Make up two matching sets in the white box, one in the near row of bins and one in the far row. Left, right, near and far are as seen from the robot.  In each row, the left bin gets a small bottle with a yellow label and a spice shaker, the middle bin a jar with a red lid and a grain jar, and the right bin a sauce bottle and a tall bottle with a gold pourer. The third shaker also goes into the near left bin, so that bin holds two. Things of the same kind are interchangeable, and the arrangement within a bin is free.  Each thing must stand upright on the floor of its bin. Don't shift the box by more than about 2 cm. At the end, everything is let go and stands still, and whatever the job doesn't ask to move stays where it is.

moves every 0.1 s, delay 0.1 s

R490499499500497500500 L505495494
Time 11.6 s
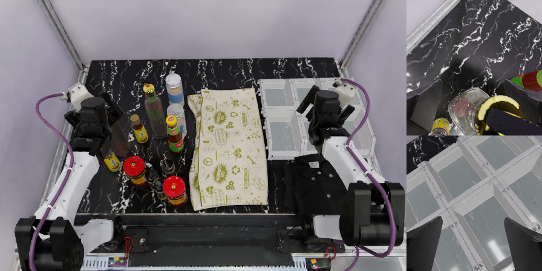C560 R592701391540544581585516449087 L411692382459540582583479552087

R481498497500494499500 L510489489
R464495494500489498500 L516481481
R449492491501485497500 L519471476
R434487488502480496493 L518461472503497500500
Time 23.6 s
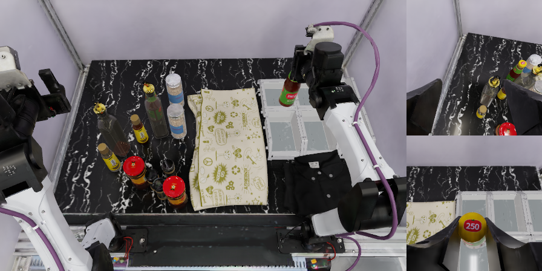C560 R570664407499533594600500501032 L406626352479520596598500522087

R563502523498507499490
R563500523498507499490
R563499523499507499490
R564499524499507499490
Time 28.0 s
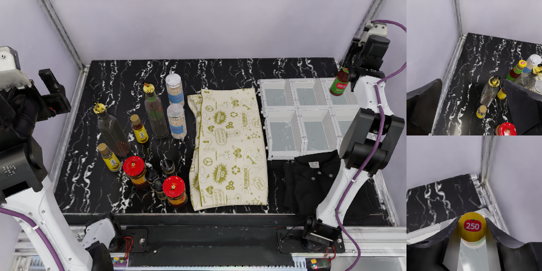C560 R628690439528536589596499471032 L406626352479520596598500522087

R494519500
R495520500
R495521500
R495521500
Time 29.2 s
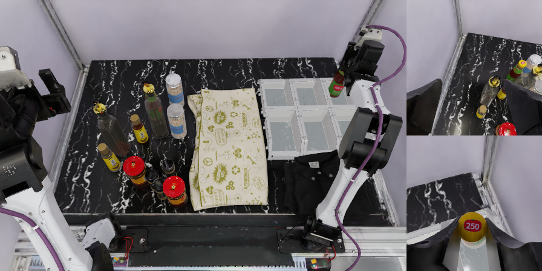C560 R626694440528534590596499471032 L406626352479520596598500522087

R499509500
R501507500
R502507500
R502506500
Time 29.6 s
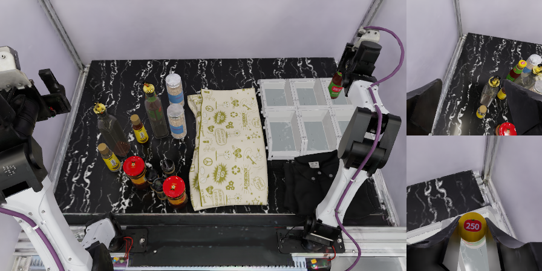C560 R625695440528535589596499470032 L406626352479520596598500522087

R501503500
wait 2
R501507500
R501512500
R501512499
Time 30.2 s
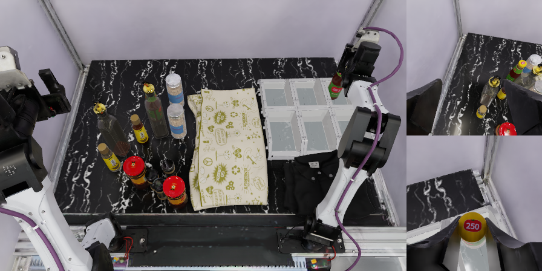C560 R625696440528535589595499470032 L406626352479520596598500522087

R500512499
R500512498498500501519
R500512498497500501519
R500512498497500501518
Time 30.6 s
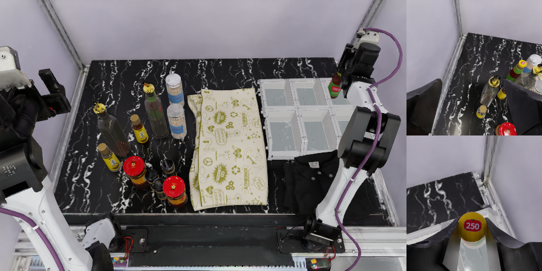C560 R626695441529531591595499470040 L406626352479520596598500522087

R499519495494500502500
R498524493491500503500
R498524492491500503500
R498524492491500503500
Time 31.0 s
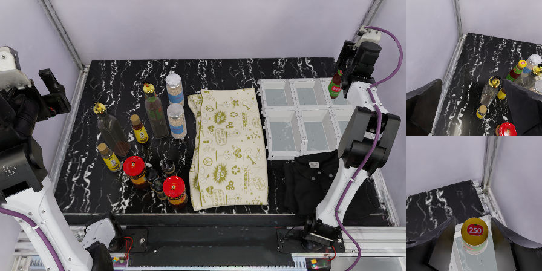C560 R626693442529528592595499470050 L406626352479520596598500522087

R496511486492500503500
R494497479493500502500
R491484471496500502500
R489467465
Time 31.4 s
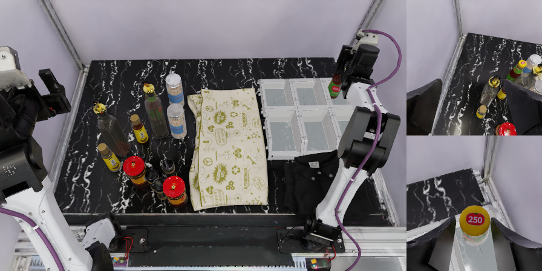C560 R625699439528536589595499470050 L406626352479520596598500522087

R482451462503498499500
R476445462506497498500
R459453463506493498500
R442466465505488499500
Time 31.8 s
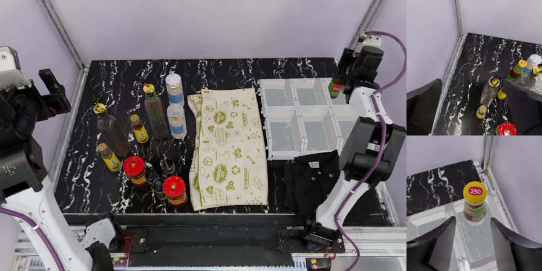C560 R622692429528537588595499470050 L406626352479520596598500522087

R422478470505483499506
R413483474505480499506
R410484477507479499508
R411481481509479499500
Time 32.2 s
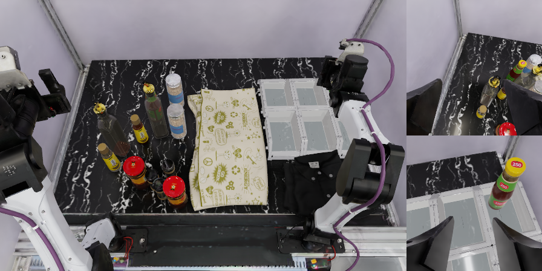C560 R599688417515537592599499484056 L406626352479520596598500522087

R412479482511479500506
R412478482512479500500
R413478482512479501506
R413478482512479502500
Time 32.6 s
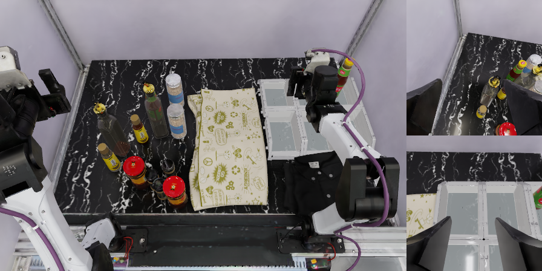C560 R571689411495534594600499506062 L406626352479520596598500522087

R414478482511480503506
R416479481511481503500
R416479480511481503505
R418479480511482504500
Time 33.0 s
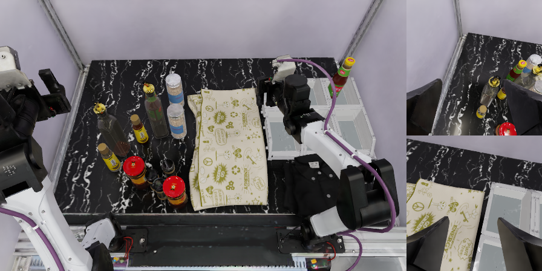C560 R543688405472529592596499529069 L406626352479520596598500522087

R419480481510483504506
R418484482509483505500
R417489484508483505506
R416488485508483505500
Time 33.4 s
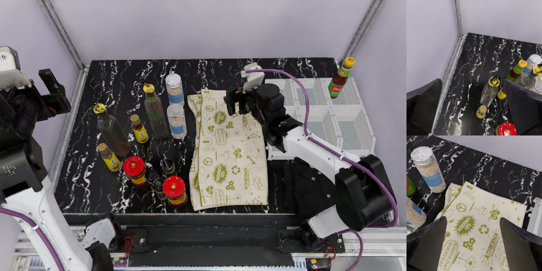C560 R517687397453524585587499549075 L406626352479520596598500522087

R415479486509483506505
R414470486511483508500
R417466486511484509505
R421469485510484509500
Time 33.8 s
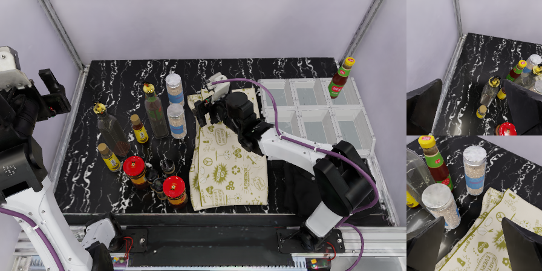C560 R491690390437521575576499565080 L406626352479520596598500522087

R432472486508486508500
R441473486507487507500
R455474488506490506500
R463474490506491506500
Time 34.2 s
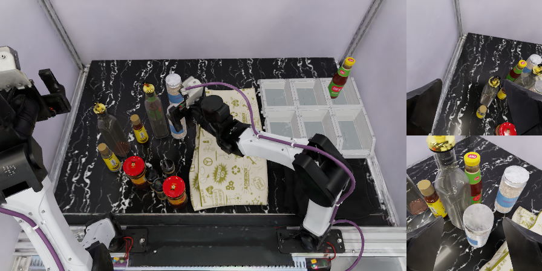C560 R471688386428517567568499574083 L406626352479520596598500522087

R475476493505493506500
R483479496505495505500
R489480498504496505500
R490480498504497504500
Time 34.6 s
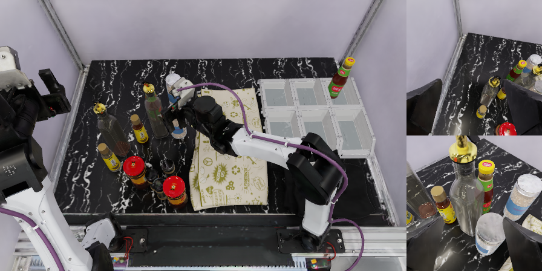C560 R466687384425515564565500576083 L406626352479520596598500522087

R490480498504497504500
R490480498504497504500
R491482498504497504500
R494489498503497503500
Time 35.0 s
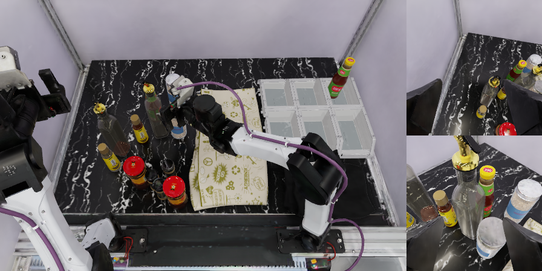C560 R465684384424512564564500577083 L406626352479520596598500522087

R497496499
hold
hold
hold
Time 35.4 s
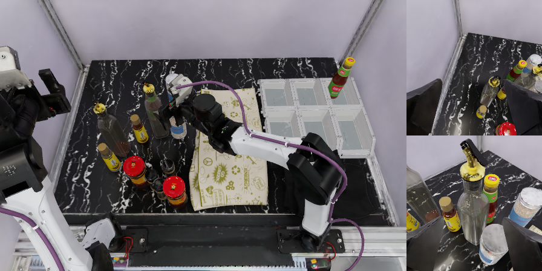C560 R463682384422509562562500578083 L406626352479520596598500522087

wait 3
R495506505
R489512509
R482518515
R479521517
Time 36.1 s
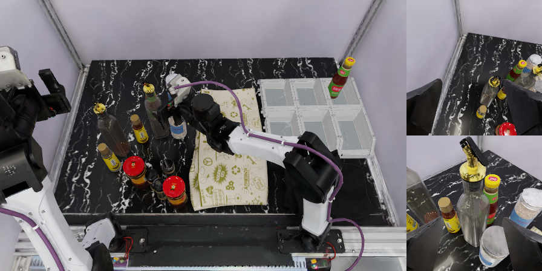C560 R461684385422510562562500578083 L406626352479520596598500522087

R477520517
R477516517
R478512515
R480510514
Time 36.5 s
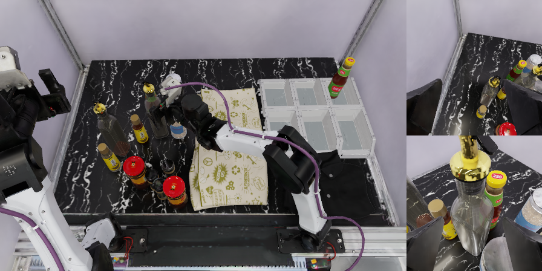C560 R455693391422511562562500578083 L406626352479520596598500522087

R484508510
R487505508
R492501504
R495497501
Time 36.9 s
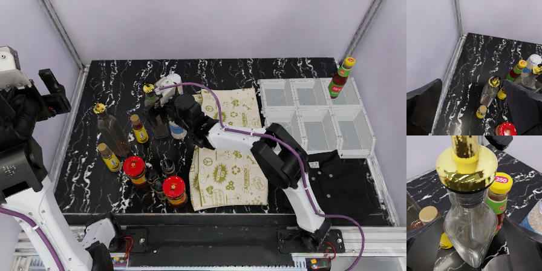C560 R450697395422511562562500578083 L406626352479520596598500522087

R497496499501500501495
R497496499501500501495
R497496499501500501491
R498498499500500500495
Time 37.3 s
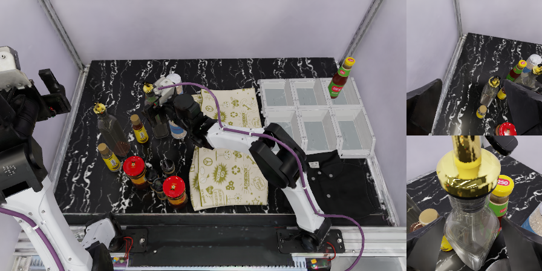C560 R449696395422510562562500578078 L406626352479520596598500522087

R499501500500501500492
R500503501500501499495
R501504501499501499460
R501503501499501499460
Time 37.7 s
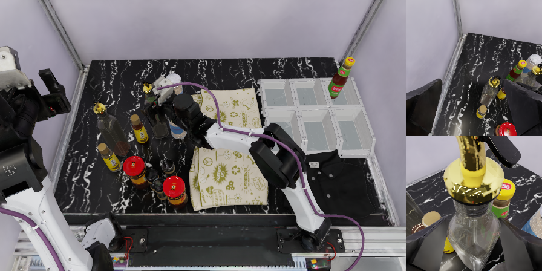C560 R448695395422509562562499578067 L406626352479520596598500522087

R501504500499500499460
R501504500499500499460
R500504500499500499460
R501489497500500501490
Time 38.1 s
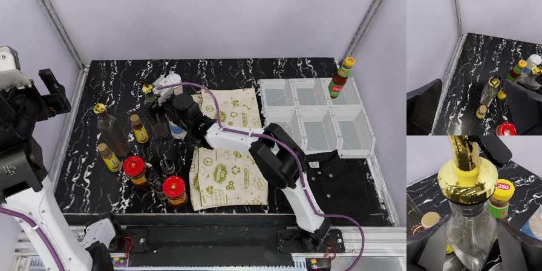C560 R448695395422509562562499578063 L406626352479520596598500522087

R502474494502500503490
R502451490502500503490
R503429487501500503490
R503431487501500503490
R503409485503500505490
R505409489506501509490
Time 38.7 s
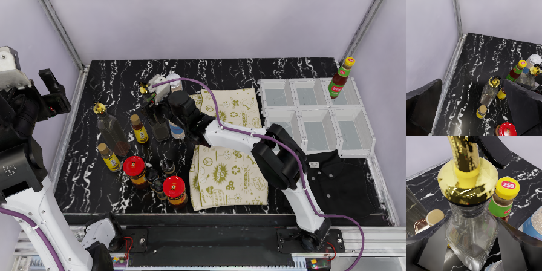C560 R448695393423518561562499579063 L406626352479520596598500522087

R505410494508501512490
R508413497510502514490
R508419499511502515490
R507420500511502515490
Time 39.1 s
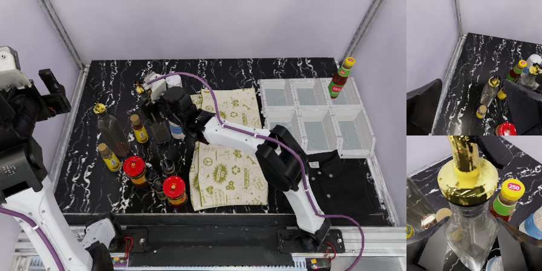C560 R447693391423523559561499580063 L406626352479520596598500522087

R507418500511502516490
R506419500511502516490
R505426500511501515490
R503417497509501512490
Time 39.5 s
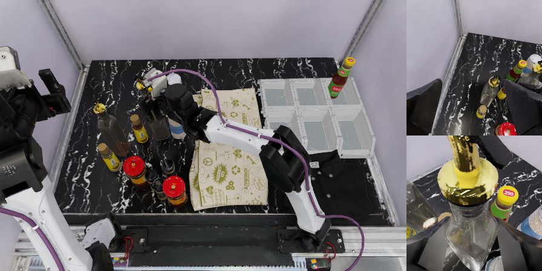C560 R448685391423518561562499579063 L406626352479520596598500522087

R499418495505501508490
R497423494501500502490
R497445491497500497490
R495475489493499491490
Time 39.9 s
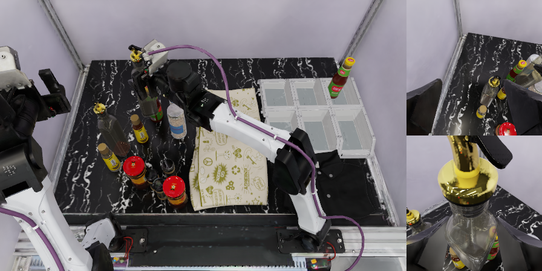C560 R448651391422499563563499578063 L406626352479520596598500522087

R493517494490499487490
R488552500488499484490
R483577508487499482490
R481584511487500482490
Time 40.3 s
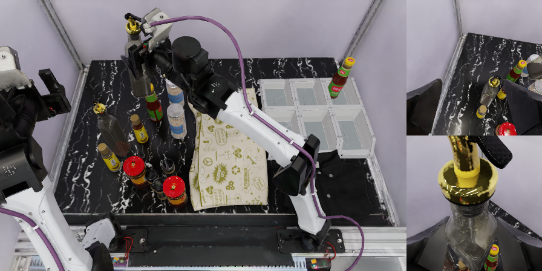C560 R451629386422492562563500578063 L406626352479520596598500522087

R481576510489499485490
R482568510491499487490
R483560508492499489490
R487548506494499491490
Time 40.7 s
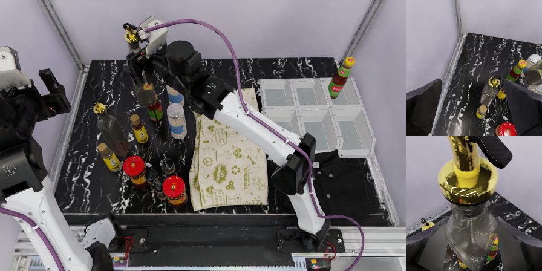C560 R449640388422503563563499578063 L406626352479520596598500522087

R492528502496499495490
R498504498
R502485497502500503490
R502477498503500505490
